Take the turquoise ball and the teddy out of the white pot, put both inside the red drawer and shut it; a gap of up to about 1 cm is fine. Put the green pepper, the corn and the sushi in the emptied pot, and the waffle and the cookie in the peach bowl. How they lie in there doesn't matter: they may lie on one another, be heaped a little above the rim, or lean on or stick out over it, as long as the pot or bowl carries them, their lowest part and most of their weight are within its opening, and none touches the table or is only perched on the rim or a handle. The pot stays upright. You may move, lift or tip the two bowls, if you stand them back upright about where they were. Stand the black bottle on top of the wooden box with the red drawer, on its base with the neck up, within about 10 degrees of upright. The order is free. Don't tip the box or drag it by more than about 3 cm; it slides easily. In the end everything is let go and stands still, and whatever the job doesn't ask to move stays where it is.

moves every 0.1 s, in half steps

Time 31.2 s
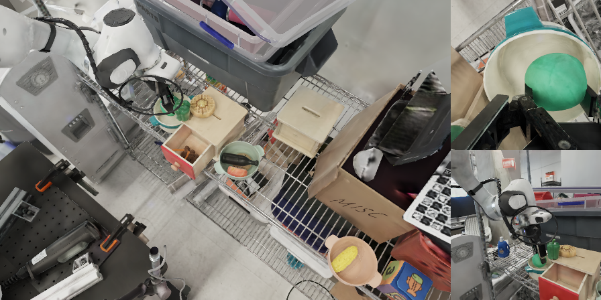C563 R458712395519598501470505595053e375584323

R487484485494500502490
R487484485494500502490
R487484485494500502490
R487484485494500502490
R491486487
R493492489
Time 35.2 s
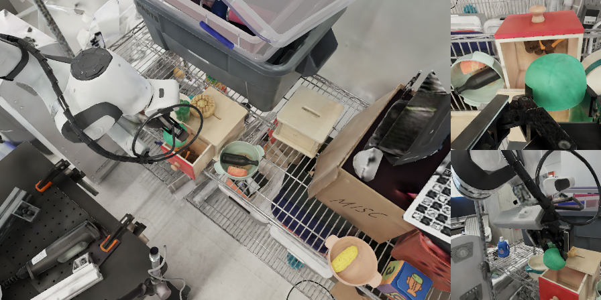C563 R469688355528594518425510566053e383554293

R559590512502478496490
R542598529502488498490
R532600534502492500490
R522588526
R517574515
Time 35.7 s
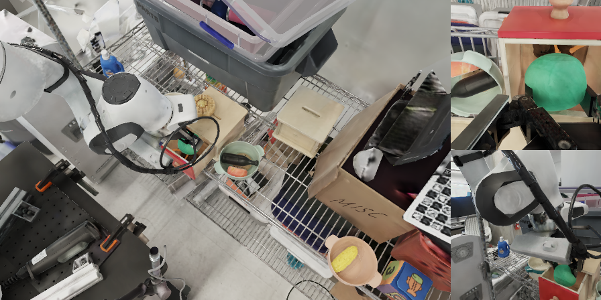C563 R475704358527594520421510560053e394563297

R514548507
R510528505
R508514505
R506506504
R504504502
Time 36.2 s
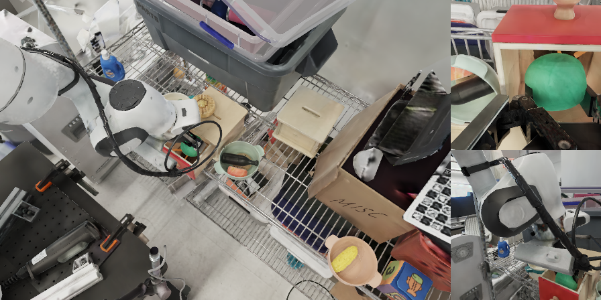C563 R476708359527594521420510560053e397567299

R502506498
R500506498500500500517
R500504498500500500517
R500502498500500500517
R500500500500500500510
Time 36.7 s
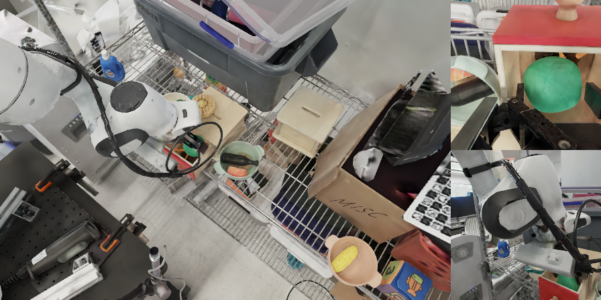C563 R477708359527594521420510560069e398568300

hold
hold
hold
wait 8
R488474493
R479450487
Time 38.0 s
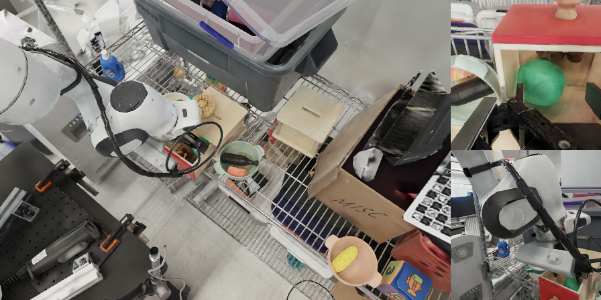C563 R477708359527594521420510560070e397566299

R462408467496502506500
R441376446491502511500
R415378414487502519500
R395394393484502527500
R386456376482502529460
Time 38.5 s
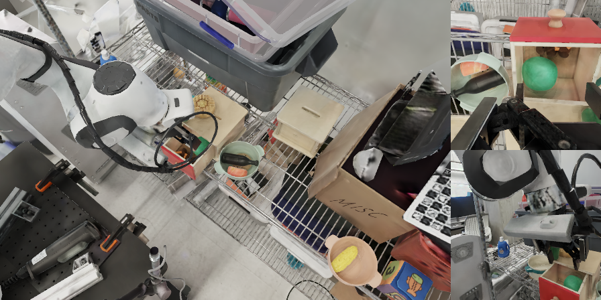C563 R471691351521596517420507559068e388555292

R386510370480504531460
R411566394480504529460
R439598424480502525460
R463604451485500519460
R478604470491500513464
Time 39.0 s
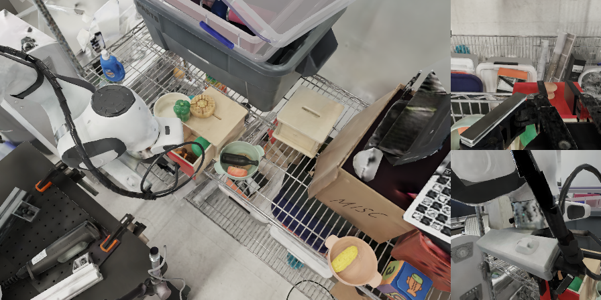C563 R458702335507599507420501560022e388553289

R489598487495500510474
R500590500498500504484
R513568517500500502493
R522548530
R533524544502500498500
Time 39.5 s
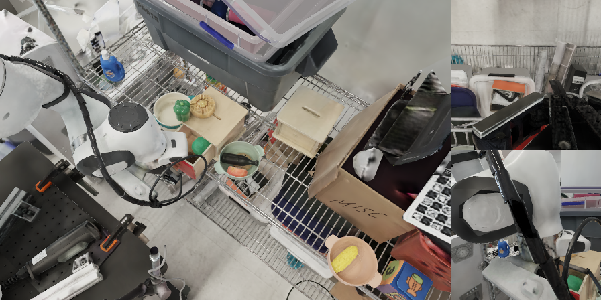C563 R458716336504600505420500560000e395562295

R543508553504500496500
R550498563508502495500
R555496574510502495500
R559494580511502493500
R563494582512502493500
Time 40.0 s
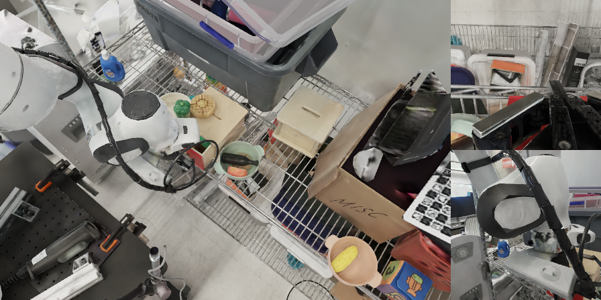C563 R467715347509599511419501559000e398566298

R555496576510502495500
R550500567510504495500
R535502548508504497500
R524502536506504496500
R513502521
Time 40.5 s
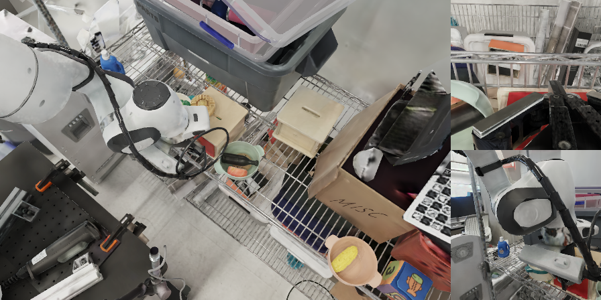C563 R474714357512598516419500559000e400570300

R507502512
R503502508
R504502506
R504502506
R502502506
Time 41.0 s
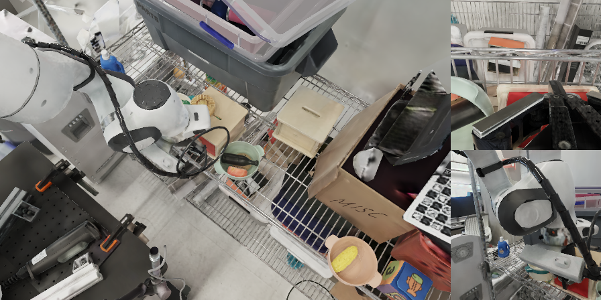C563 R474714358513598516420500559000e400570300

R502502504
hold
hold
hold
hold
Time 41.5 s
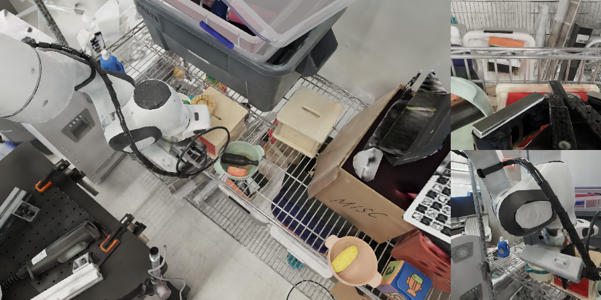C563 R475714358513598517420500560000e401570300

hold
R485490477
R469482456
R485472419498500500540
R501462386498502498540
R547456367498502496540
R581456359498502496533
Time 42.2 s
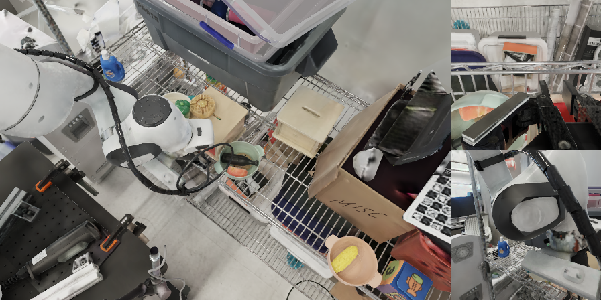C563 R480712344516597516423503563027e403568294

R601462360498502494524
R609470365498502494515
R614476377497502492506
R621480390497502492500
R629488400497502492500
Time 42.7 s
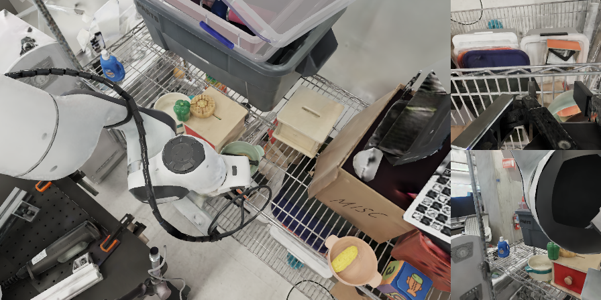C563 R504706319524596514428508569047e411567283

R637496403495502492500
R643504403494502494500
R649506403492502493500
R652506408492502493500
R656506410492502493500
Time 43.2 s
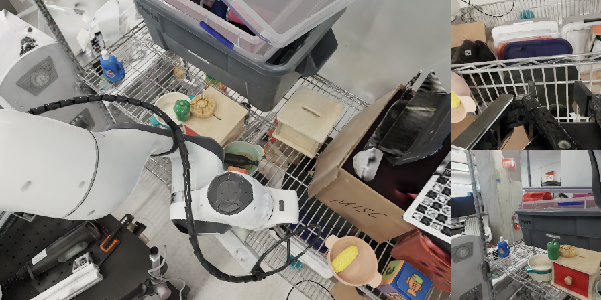C563 R532704299533594512434514574047e420576276

R660508414492500493500
R664510416492500495500
R659512424492498495500
R653514432492498495500
R628516448492496497500
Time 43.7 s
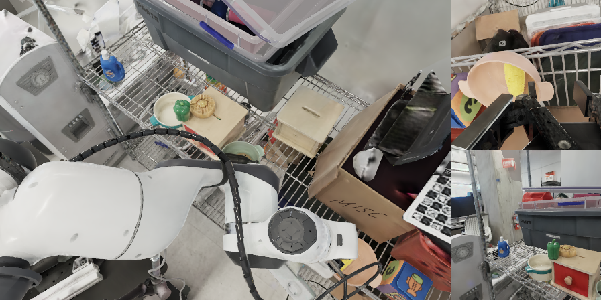C563 R559704283538592509439517577047e430593269

R607516463492496499500
R576516479492496499500
R553514489492496501500
R530510498492496501500
R516506501492496503500
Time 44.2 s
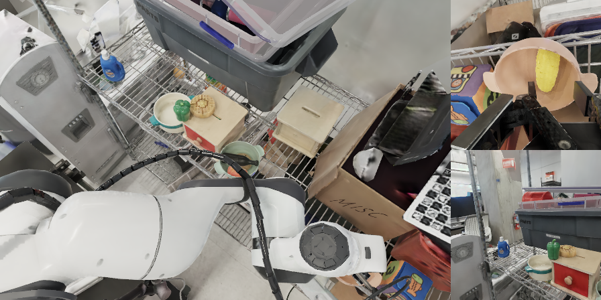C563 R571706279540591509439519577047e435608266

R506502500492496503500
R500500498494496506500
R498500496494496506500
R496500494492498505500
R496500494494498504500
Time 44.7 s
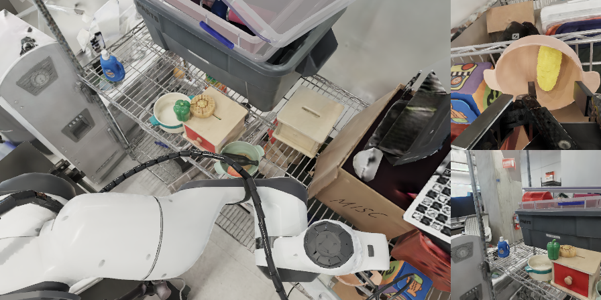C563 R572706279539592508438519576047e435610266

R498502498
R498502502
R498502502
hold
hold
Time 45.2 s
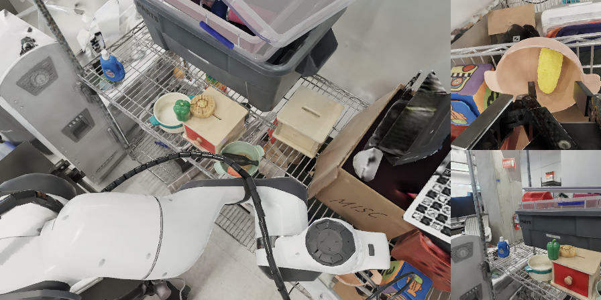C563 R572706279538592507437520575047e435611266

hold
hold
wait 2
R484494501492484499482
R468488502486468501482
R446486504472432500485
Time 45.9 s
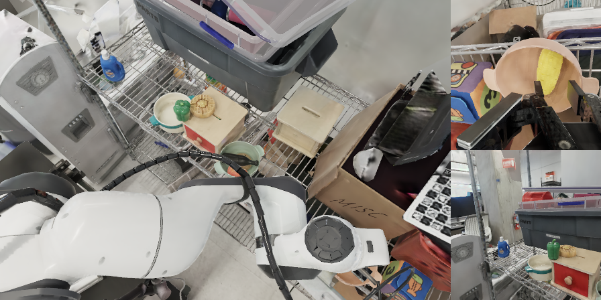C563 R571707279537593506431524568031e435610266

R427482507462402502495
R443504512464404502500
R463526514470416502500
R483544511482444501500
R497554510492466499500
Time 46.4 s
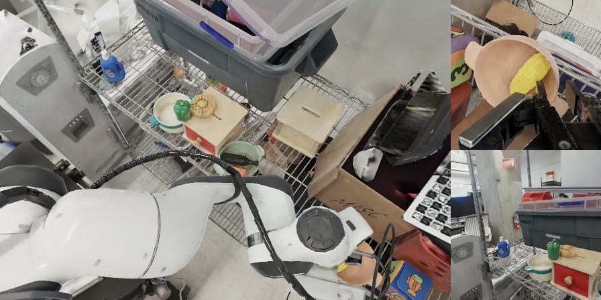C563 R564710280533594503408531523029e434605266

R506554506498482498500
R514546507502490496500
R518528507504492496500
R518512507504492494500
R516500507504494494500
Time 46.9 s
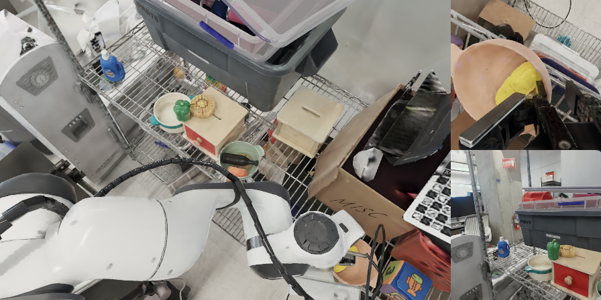C563 R564718280532595502407531519029e435611266

R514496507504494496500
R512496507504494496500
R510498507504494496500
R508500505504496496472
R506500502502496496472
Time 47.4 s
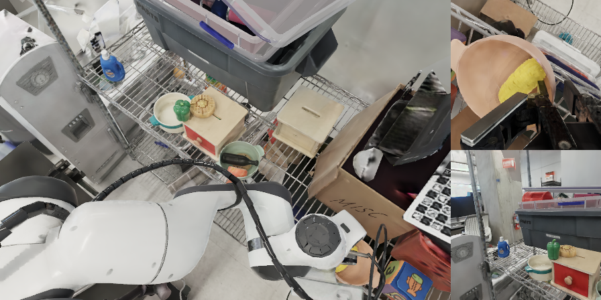C563 R565717280533594505407531518020e435612265

R506500502500498498476
R502500502500500498486
R502500504500500498495
hold
hold
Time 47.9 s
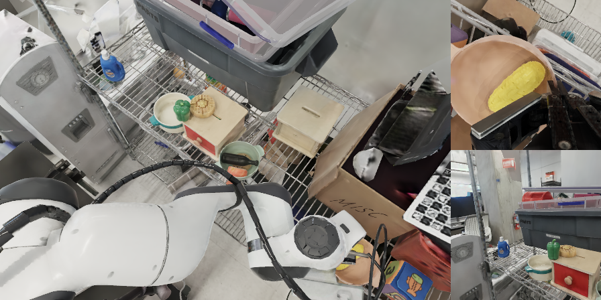C563 R566717280534594505407532517004e435612265

hold
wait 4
R490484497
R484468497
R482468497
R478474497
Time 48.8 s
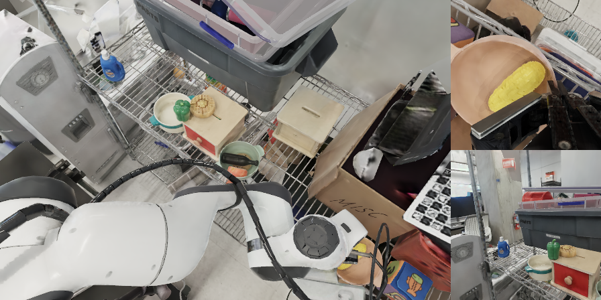C563 R567715280535593505408534518004e435611265

R486482499
R492490499
R492496499
R492496499
R492496499
R492496499
R492496499
R492496499
R492496499
R492496499
R492496497
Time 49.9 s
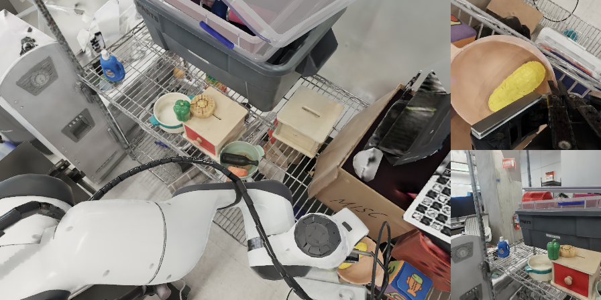C563 R566714281535594505407533518004e435609265

R494496498
R496498498
R496500498
R496502498
R498502498
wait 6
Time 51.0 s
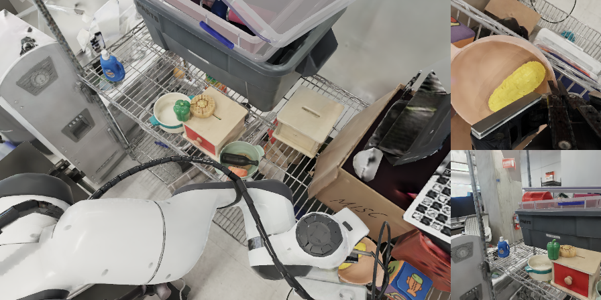C563 R566713280534594505407532517004e435608265

R481494515500500502497
R460490527502500504497
R422482557503500510497
R393474579505502514497
R373474598507504518497
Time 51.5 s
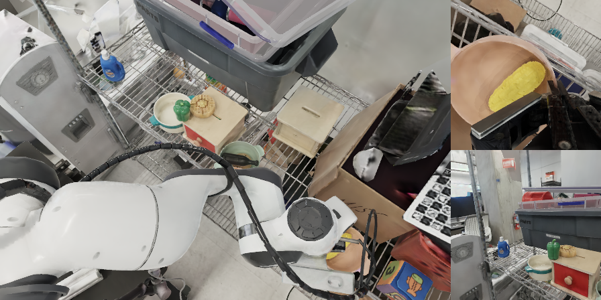C563 R556712288528596505405526516004e433600268

R363474607509504523497
R367486602509504521497
R374498592509504521497
R405518568507504516497
R435532550507504512497
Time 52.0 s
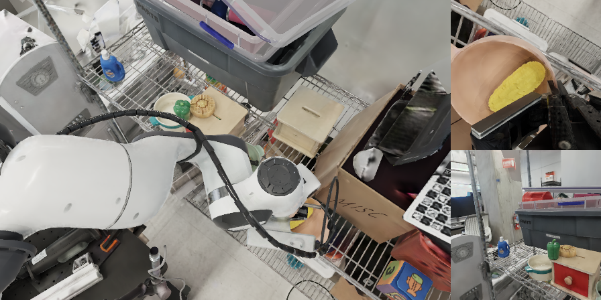C563 R535712306516598508402515516004e427587275

R470538530506504506497
R493538518506504502497
R509526513506506500497
R515520513506506498497
R517514515506504496497
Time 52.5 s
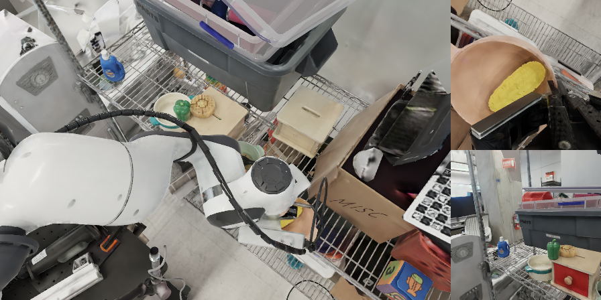C563 R530716307513599507402511517004e427588276

R519510515506504496497
R521508515506504496497
R521508515506504496497
R521508515506504496497
R519508513506504496497
R515506509504502498525
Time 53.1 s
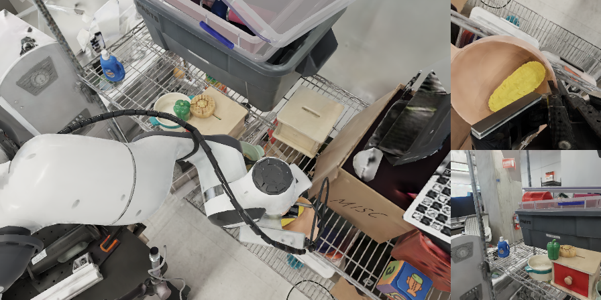C563 R531717309514599509402512518005e427589276

R510504505502502498525
R506502500502500500522
R502502500502500500512
hold
hold
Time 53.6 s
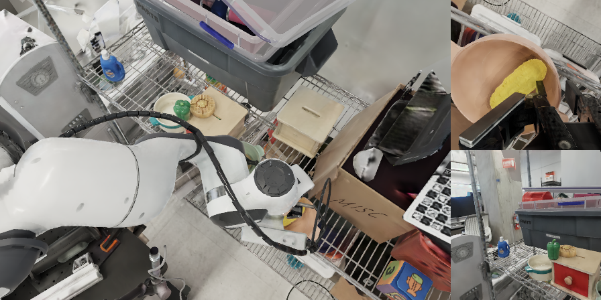C563 R533717309514598510403512519029e428590275

hold
hold
hold
hold
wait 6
R488474493
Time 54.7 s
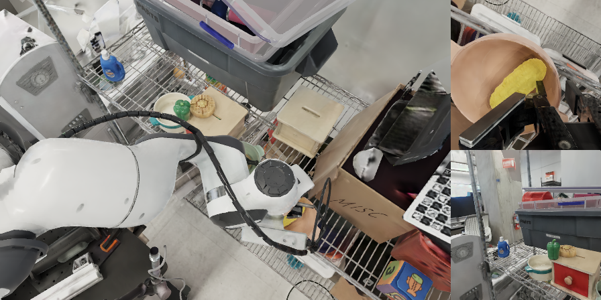C563 R533717309514598510403512519028e428590275

R477450490
R491424489500518502518
R503404490500534506518
R525416488501568510515
R539438491501592516506
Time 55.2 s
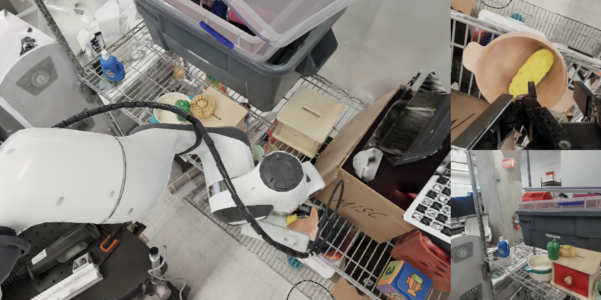C563 R536706308515598510408511538047e426586275

R546474497501594516500
R550506505499586514500
R538530506497566512500
R528542506495548508500
R516534503496530506500
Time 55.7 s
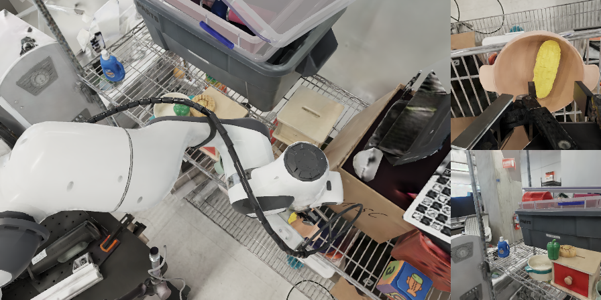C563 R542706308513599506432504573047e428593279

R510518501496518504500
R506502500496512504500
R502494498496508504500
R500492498494508506500
R498494498494506506500
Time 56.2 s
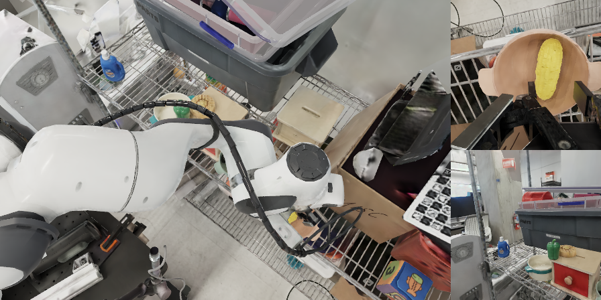C563 R544708309512599506436503577047e428597280

R498498498496504504500
hold
R498504498
R500502496
hold
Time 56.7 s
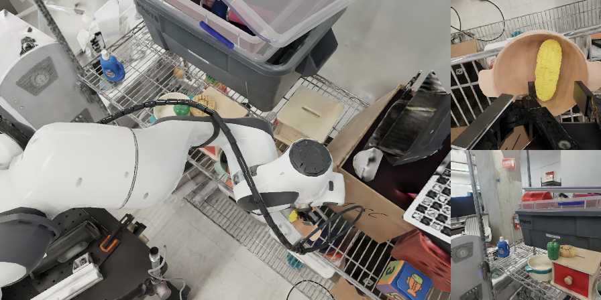C563 R543708309511599504437504578047e428598281

hold
hold
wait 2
R508522501500506500500
R518544501500514500500
R520560501500512500500
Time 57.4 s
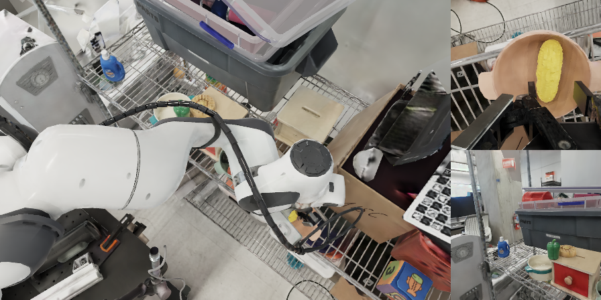C563 R544710309510599503440504580047e429600281

R520572501500508500500
R512568501
R504558498
R506534498
R510514499
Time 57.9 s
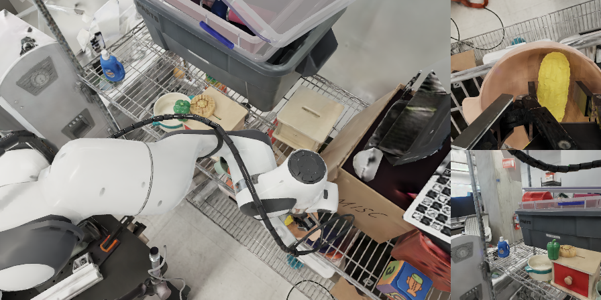C563 R543721308509600502441504581047e431609281

R514502501502502494500
R512498501502502494500
R512500501502502494500
R510500499
R506502498502500498460
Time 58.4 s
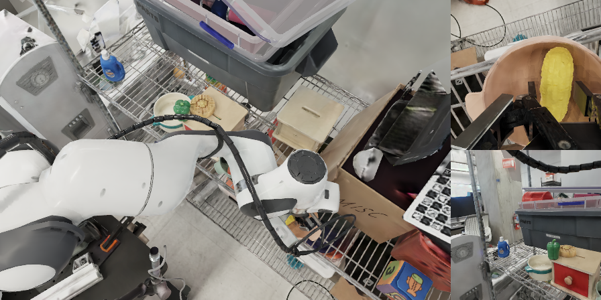C563 R545721308511599502442505581045e431609281

R502504500502500498460
R500504502502500500460
R498502504502500500467
R496502504502500500472
R496502504502500500472
